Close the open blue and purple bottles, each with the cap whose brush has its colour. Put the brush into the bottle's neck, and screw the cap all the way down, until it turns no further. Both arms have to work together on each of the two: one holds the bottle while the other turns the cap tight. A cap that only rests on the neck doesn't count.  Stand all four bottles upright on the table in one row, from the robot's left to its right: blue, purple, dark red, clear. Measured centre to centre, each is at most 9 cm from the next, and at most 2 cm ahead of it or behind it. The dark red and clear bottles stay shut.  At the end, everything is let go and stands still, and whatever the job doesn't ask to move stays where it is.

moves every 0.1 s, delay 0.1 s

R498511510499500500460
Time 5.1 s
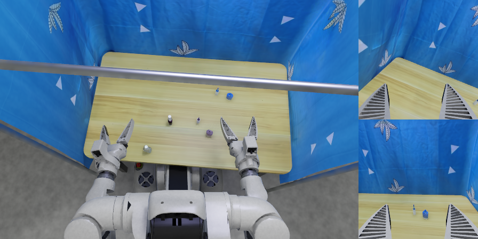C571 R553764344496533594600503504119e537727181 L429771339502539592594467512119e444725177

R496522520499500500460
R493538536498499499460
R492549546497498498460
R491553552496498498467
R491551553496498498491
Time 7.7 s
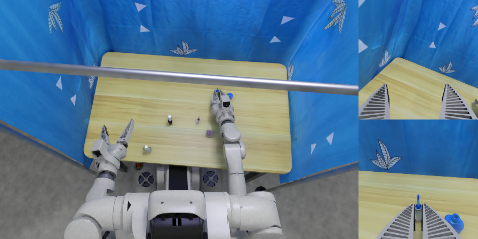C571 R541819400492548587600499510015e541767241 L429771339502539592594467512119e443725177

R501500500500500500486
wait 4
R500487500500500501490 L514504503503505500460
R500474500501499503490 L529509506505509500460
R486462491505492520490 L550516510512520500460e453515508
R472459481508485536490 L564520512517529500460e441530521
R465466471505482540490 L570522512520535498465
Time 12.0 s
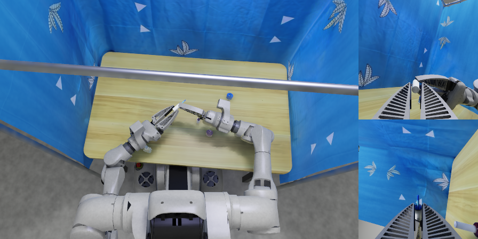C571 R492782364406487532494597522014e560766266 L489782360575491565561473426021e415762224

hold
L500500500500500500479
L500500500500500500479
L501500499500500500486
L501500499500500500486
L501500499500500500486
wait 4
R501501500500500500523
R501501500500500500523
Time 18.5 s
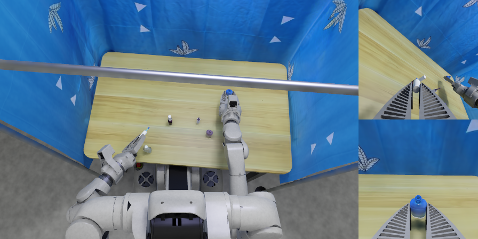C571 R555814395510553584600495492032e541767239 L452789330543543579573431498015e425732181

R453464479499473477490 L501505498
R447476475500472477490
R447480477501473478490 Le495498500
R446485477503474478490 Le495498499
R446486478504474478490
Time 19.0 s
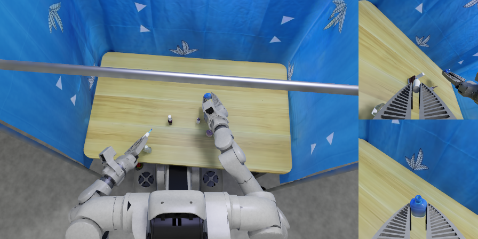C571 R525797382486554583581457541032e569765239 L455792329546541579568427498015e425732182

R445490478505474479490
R448490482507475479490
R450493484509476480490e524487542
R453492488510477481490e515488545
R452497485510477483490
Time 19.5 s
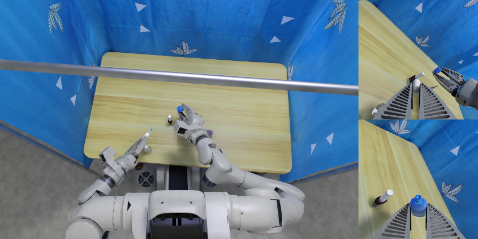C571 R493797365467555577535432564032e586758255 L455792329546541578568427498015e424732182

R454498488511478483490
R455505486512477483490
R456507488513476484490
R470504491509484489490e495497518
R483496497506492495490e494503501
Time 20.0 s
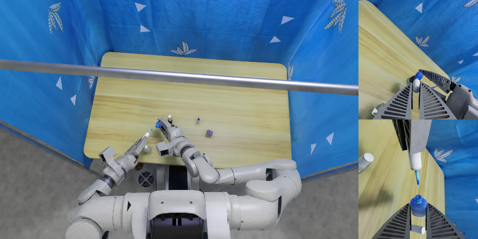C571 R469803352452555568487418556031e588753274 L455792329546541578568427498015e424732182

R492500494502497498490
R498502496
hold
R502498502
R502498502
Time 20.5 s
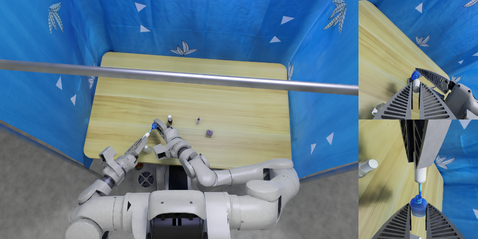C571 R466803350450554568482417553031e587754275 L455792329546541578568427498015e424732182

R501499502
hold
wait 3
L501502502500499501490
L501504504
L500504504
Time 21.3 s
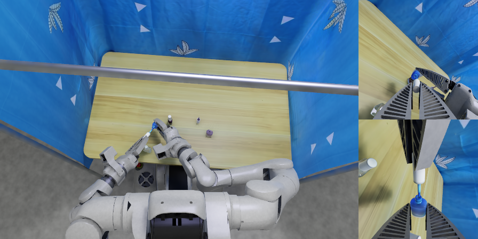C571 R466803351450554568482417553031e587754275 L456792329546541579568427498015e424732182

L499502503
L499501502
L498501502
L498500502
L499500501
L499501501
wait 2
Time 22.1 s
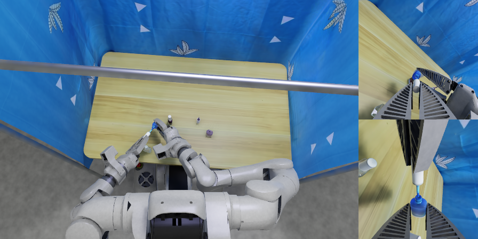C571 R466803351451554568482417553031e587754275 L456793330545542579569427499015e424733182

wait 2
L501501501500499500490
L502501502500498501490
L502501503
L502501504
L502502505
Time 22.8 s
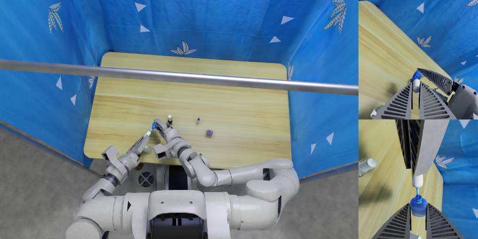C571 R466803351451554568482417553031e587754275 L456794331544542579569428500015e426734182

L503502505
L503502505
L503502505
L504503505
L504504504e495504504
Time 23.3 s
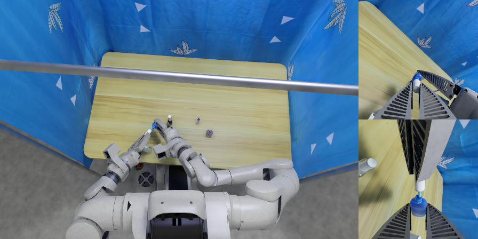C571 R466803351451554568482417553031e587754275 L457794334543542580569428500015e426736184

L504503504e495504504
L504501505
L504501505
L503501505
L502501506
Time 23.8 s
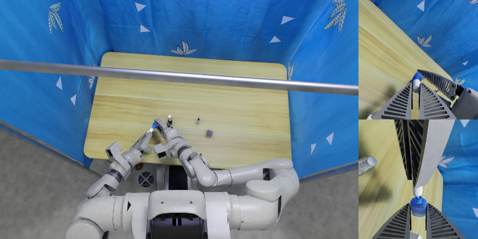C571 R466803351451554568482417553031e587754275 L459796335544542580569428500015e425738186

L503502506
L504502504
L503503503
L503503504
L502502504
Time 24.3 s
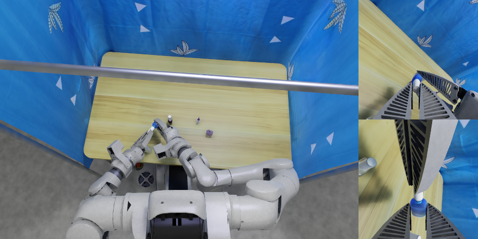C571 R466803351451554568482417553031e587754275 L460797338544542580569428500015e425740188

L501501502
L500500500
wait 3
L500500500510509518490
L500500500520519536490
R499499499 L499498498525523543490
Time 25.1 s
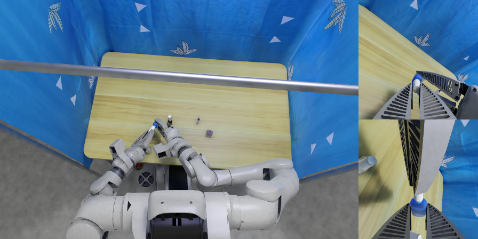C571 R467803351451554569482417553031e587754275 L460797338543542580580441488015e420739189

R499499499 L499498497525524544490
L499498496525523543490
L501499497525523543490
L502500498524523543490
L502500498524523543490
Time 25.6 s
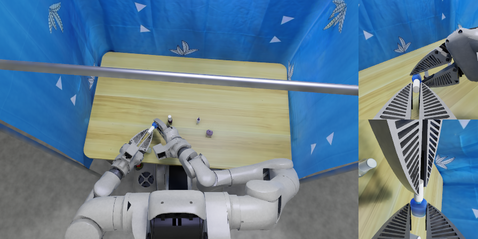C571 R466803351450554568482417552031e587754275 L459796338543542580579527444015e397730193

L502501498524523542490
R502501501 L502501498524523542490
R502502501 L503502499524524543490
R503502501 L504503500524523543490
R502501501 L503502500523523542490e483491521
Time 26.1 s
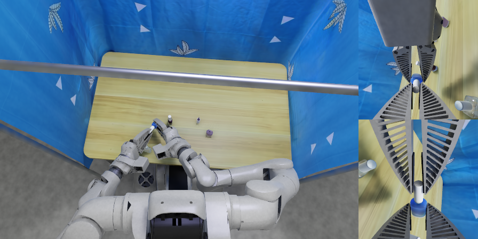C571 R465802351450554568482417552031e587754275 L460796339543541581505588453015e381723205

L502502500523523542490e485492520
L502502500524522542490
L501502499524522542490
L500500500500500500490
L500500500500500500490
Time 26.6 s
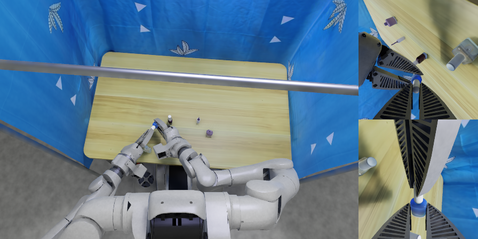C571 R466803351451554568482417553031e587754275 L461797339544541580436577496015e374719214

L500499501505503507490
L500500500503502505490
hold
hold
hold
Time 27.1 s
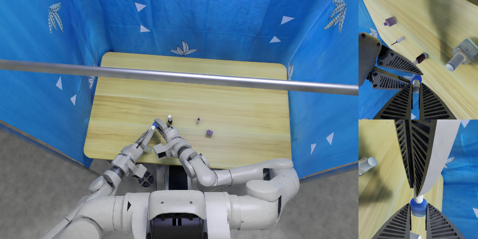C571 R466803351451554568482417553031e587754275 L461797339544540580433575499015e374719214

L500500500500500500505
hold
hold
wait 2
L500500500509509517500
L500500500519518535500
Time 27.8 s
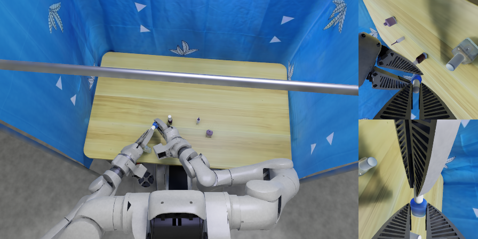C571 R466803351451554568482417553031e587754275 L461797339544540580430571502015e373718216

L500500499523521541500
L501501499523522541500
L501502498523522541500
L501503498523522542500
R500502499 L501504498512513525500
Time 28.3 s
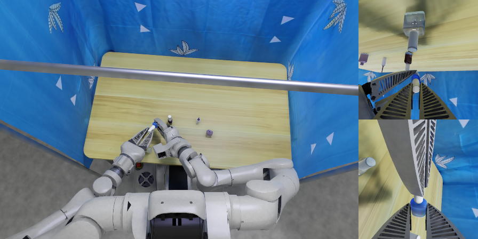C571 R466802351451554568482417552031e587754275 L461796339544539581411506545015e368713226

R500502499 L500504498502504507500
L499503498
L499503498
L500503498
L500503498
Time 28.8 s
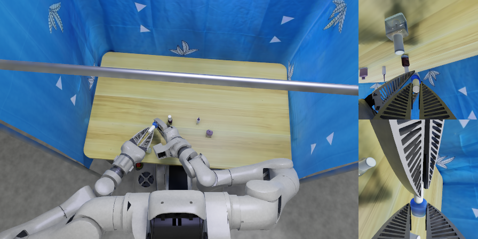C571 R466803351451554568482417552031e587754275 L461796339544540580418482554015e367710231

L500503499
L500502499
L500502499
hold
L500501499500500500521
L500501499500500500521
L500499501500500500514
L500499501
hold
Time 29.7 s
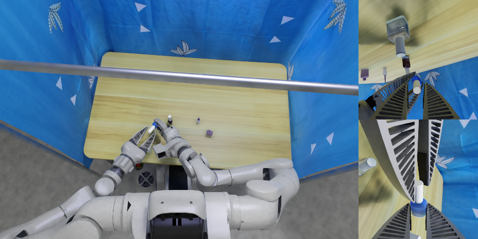C571 R466803351451554568482417553031e587754275 L461797339544541580418482554034e367710231

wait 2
R503503506498501503490 L495494491
R505506512496502505490 L490490482
R499512513490507513490 L491492476490491484500
R491515513484510520490e488516470 L490494478481482469500
R477520506477513526490 L489491489479477462500
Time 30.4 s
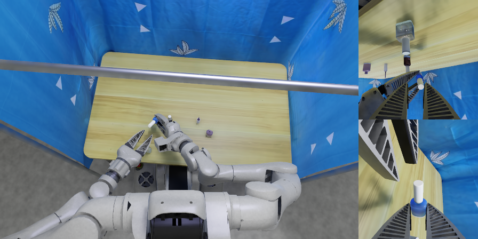C571 R466803358448553567498420560031e585756270 L457794333543541580412499548034e367705224

R466524500473514530490 L489491496479476460500
R459523499471515531490 L489490501480476459500
R458523498470515530490 L489489503481476460500
R463522498472514526490 L489490505481476460500
R469521498475512522490 L490490505482476461500
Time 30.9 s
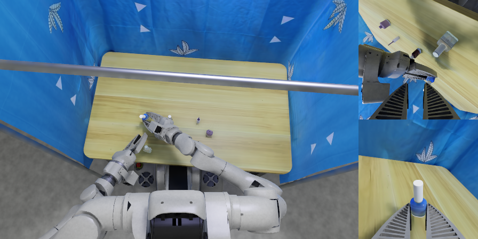C571 R452813362438554557543462582031e568766258 L453791332540542582425566503034e371705211

R480522498482509515490 L490491504482477461500
R488523497488506510490 L490490505483477460500
R495518498494502505490 L491490506483477460500
R498512499 L490490507483477460500
R499505500500500501516 L489490508484476459500
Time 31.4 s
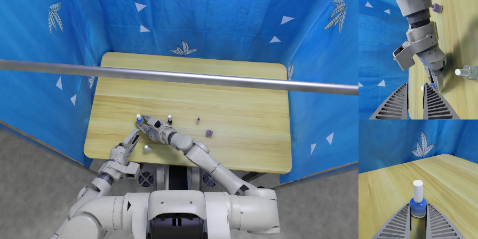C571 R444824361433554551559497580031e555768253 L447787334534542584505589454034e379707199

R499501500500500501516 L489490508484475458500
R499501499499500500515 L488488509484475458500
L485488510485475458500
L483489509486476459500
L482489509486476460500
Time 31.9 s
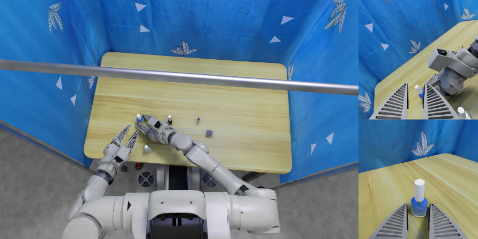C571 R443825361433554551560498580045e554768253 L442783337530542586580538454034e392714188

L486491507490483472500
L490494504494489483500
L495497502497495492500
L498499501499498498500
hold
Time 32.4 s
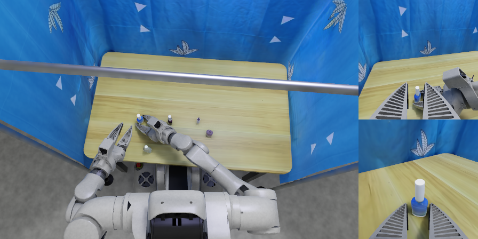C571 R443825361433554551560498580045e554768253 L437780339526542587596500471034e403720182

hold
hold
hold
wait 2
R511492492
R521483484
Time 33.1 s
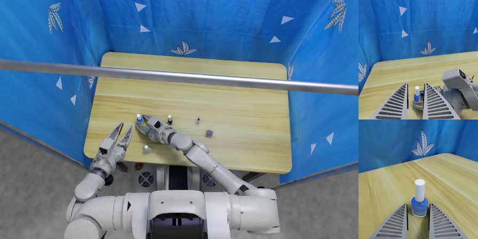C571 R444824361433554551560498580045e555768251 L437780339526543587596500471034e403720182

R533465479501504501500
R538451478501508501500
R547450479501511501500 L513507501500502500500
R554454480501512502500 L526513503501503499500
R560462480501512502500 L543522505502505499500
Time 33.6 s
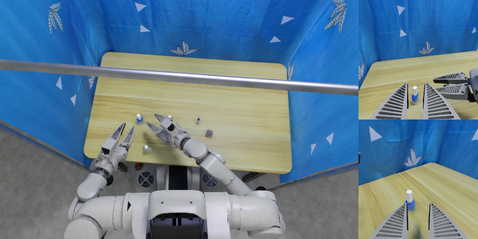C571 R463802355439550561569497572045e565765237 L440782339527543586595499470034e403722184

R563467480500512502500 L556527506502507500500
R565474480500513502500 L561528507502509500500
R566477480500513502500e509467438 L561528508503510499500
R566481480501512502500 L560528508504511499500
R566483480501512502500 L560528508504511500500
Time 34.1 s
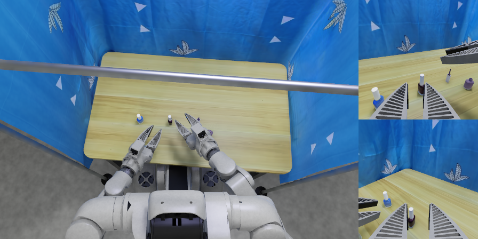C571 R498785350453546575584497554045e573753211 L470797341540540582590498457034e402737196

R567489480500511502500 L560528510503511499500
R569492481500511503500 L560528513503512499500
R568498482500510502500 L557526518503512499500
R566503483500509502500 L553524523504511498500
R550506487500507501500 L536515525503507499500
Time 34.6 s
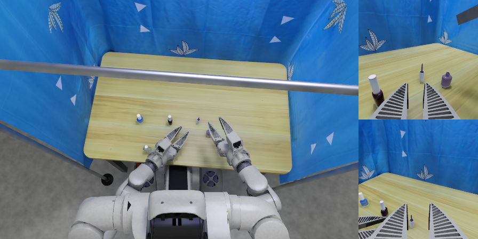C571 R534778344467543584593498537045e572734189 L502813345557537573579498439034e406753214

R534506491500505501500 L521508524502503500500
R516503495 L509503513
R505501498 L503502504
hold
L500502499
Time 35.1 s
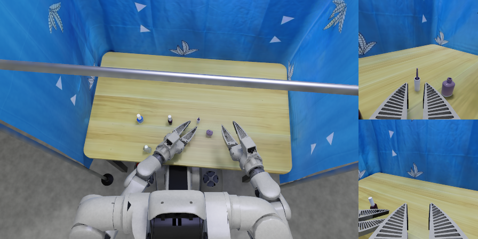C571 R546780341471542586595500532045e569729183 L510815353561534572577500436034e410760224

L500502499
L500502499
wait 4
L505503506
L511505513
L516506518
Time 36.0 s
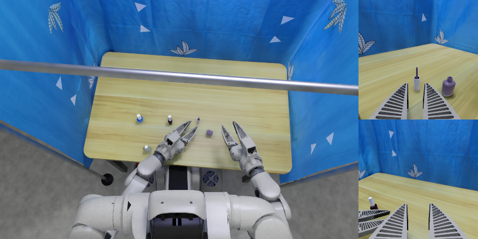C571 R546780341471542586595500532045e569728183 L511817354561535571576499435034e411761226

L516506520
L511504515
L507501511
L503500505500500499465
L501499502500500499465
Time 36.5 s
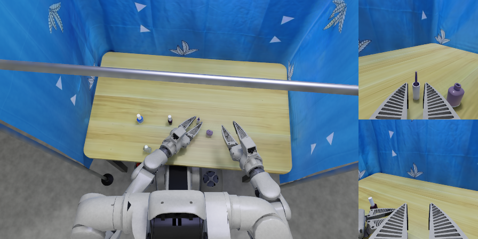C571 R546780341471542586595500532045e569728183 L516820360561535571576499435034e416764232

L501499501500500500484
L500499501500500500486
L500499500500500499486
L500499500500500499486
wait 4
R488502504504492493487 L500486500
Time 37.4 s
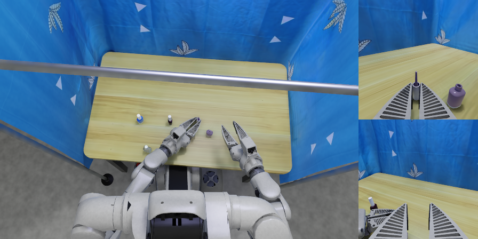C571 R546780341471542586595500532045e570729184 L517820361561535571576499435015e416764232

R476505509509485486487 L500472500
R462507513517475476494 L486463501496498492490
R457506516523468470500 L472461503492495483490
R456506515527466469500 L470471502485494471490
R459506515530466469500 L475481500480493461490
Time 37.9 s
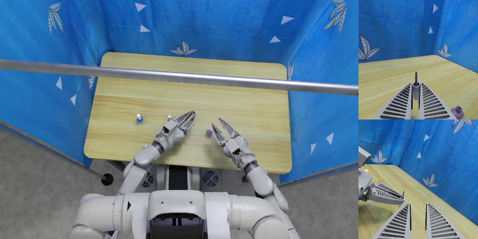C571 R531782346454533582569456557031e583733194 L509803363564527572577480439015e415762228

R462505515533468471500 L475489502477495458490
R464503516535469472500 L476491501476497458490
R465502518537471475500 L477490503476500459490
R466501520539472477500 L478488504476502458490
R469499522537477482500 L477487505476505460490
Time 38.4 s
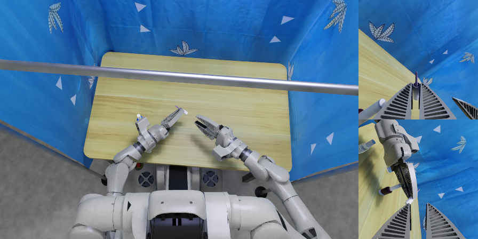C571 R510786350424517563506406533031e596744220 L494795364571503570537413466015e419763225

R471497525535480486500e491527560 L477485504477507462490
R477496523523488491500 L484486504483506473490
R482493523512495496500 L490489503489505483490
R490495513505498499500 L497495501495503492490
R498497508 L501499500499502498490
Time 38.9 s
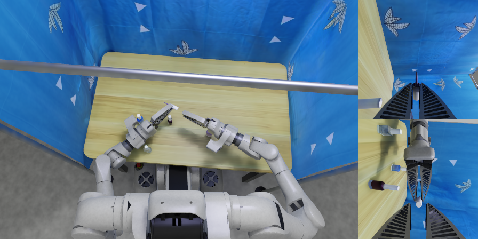C571 R497787357413508548486401492031e593754241 L484789366574486566488401493015e418765236

R500500503 L502500499
L502501498
L503501498
L503501498
L502501498
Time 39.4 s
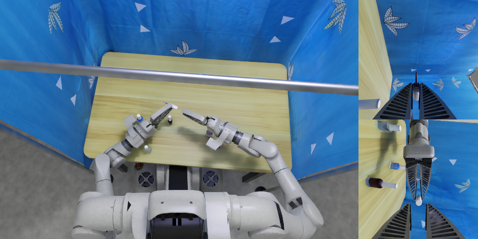C571 R497786359413508548486401491031e592754243 L484788366574485566486401493015e418765237

L502501499
hold
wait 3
R493500504
R487501508
R484501511
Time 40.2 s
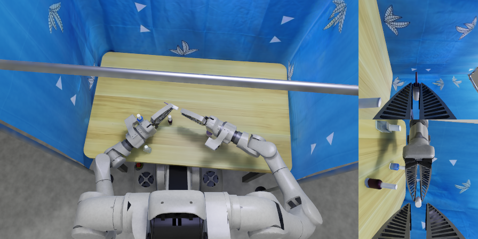C571 R495787359412508547486401491031e591755244 L485789366574486565486401494015e418765237

R483501514
R487500511
R493499509
R498500505500501499495
R500500503500501499495
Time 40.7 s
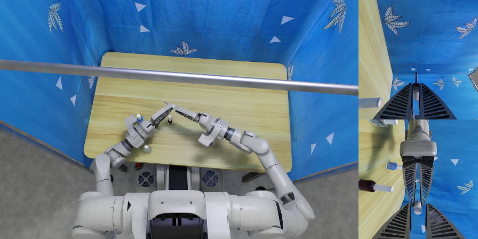C571 R489787362412508547486401491031e587758247 L485789366574486565486401494015e418765237

hold
R501500502
R501500502
R502500501
R501500501500500500495
R501500501500500500495
hold
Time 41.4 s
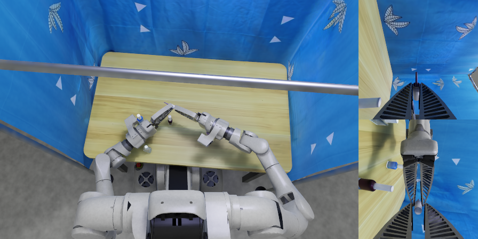C571 R488787363413508548485402491024e587758247 L485789366574486565486401494015e418765237

hold
hold
hold
R500499500500500500479
R500499500500500500479
R500499500500500500487
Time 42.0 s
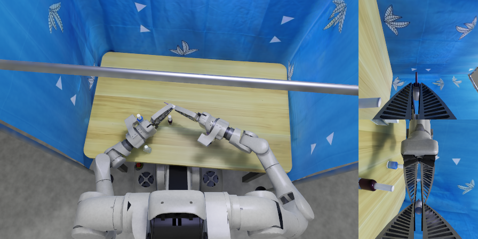C571 R488787363413509548485402491014e587758247 L485789366574486565486401494015e418765237

R500499500500500500487
R500499500500500501487
hold
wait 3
L499500500500500500522
L499500500500500500522
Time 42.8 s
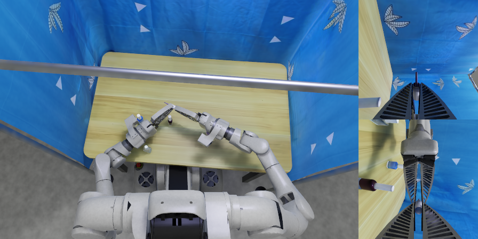C571 R489787363413508548485401491014e587758247 L485789366574486565486401494015e418765237

L499500500500500500519
hold
hold
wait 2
R512500493 L489502491
R523499486 L479504482
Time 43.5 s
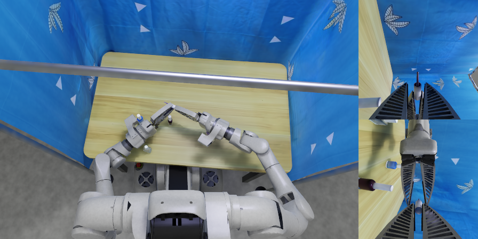C571 R489787363413508548486401491014e587758247 L485789366574486565487401494035e418765237

R534498478512504486490 L486503475508508516500
R540498472524508473490 L497500472518518531500
R536497466527507466490 L512501478526523536511e441475528
R531499464525506464490 L522508486529525535511e449474541
R530496466523505461490 L528513492531527531506
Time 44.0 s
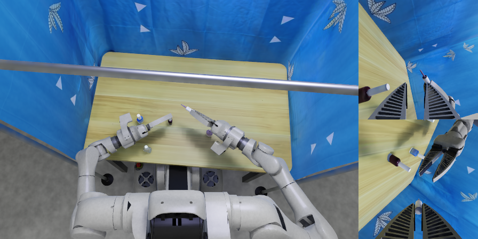C571 R508782356424520562449423462014e598744226 L485791353590505543520407468042e399758241

R530494467521504461490 L531512496533529527500
R530492465518501459490 L533514499535530523500
R532492465516499458490 L534515502536531520500
R534492463511497459490 L536518503536533516500
R538493462508497460490 L538518505536535513500
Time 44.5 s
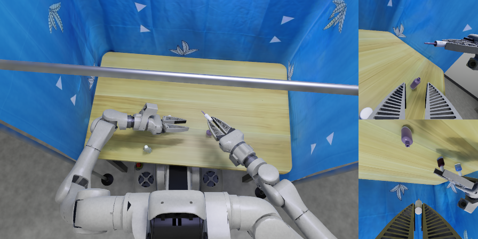C571 R527776345450539577416497446014e603719204 L503804347594535501519454413044e391748271

R529497468503497472490 L539522505534534509500e529481570
R520500476500498485490 L540524504532533506500e538480566
R511501487499499493490 L528517507521520504500
R503501494e489503490 L521511505509509502500
R500501498e491508493 L512505500503503500500
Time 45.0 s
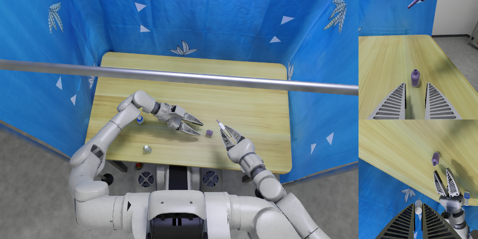C571 R538774334463550578422529444014e601702193 L520817346581554478476497403044e403742298

R501499502 L507500499e503496506
L502499500e499496504
L501497502
L502497501
L502498499
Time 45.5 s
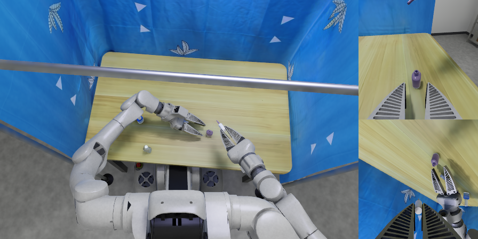C571 R538774334463550578423530444014e599704191 L522818346580555478474499403044e406741301

L501499499
hold
hold
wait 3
L508505498
L515510495
